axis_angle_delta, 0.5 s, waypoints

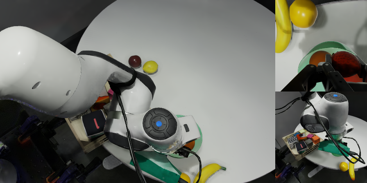R 479 -286 108, 22 2 -97, -35 94 -6, 45. Camera 219 -434 986, 32 37 -87, 75 -66 0

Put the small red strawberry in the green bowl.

position: 2.3 -0.6 -3.2; rotation: 0.26 -0.89 0.39 0.8; gripper: 0.5
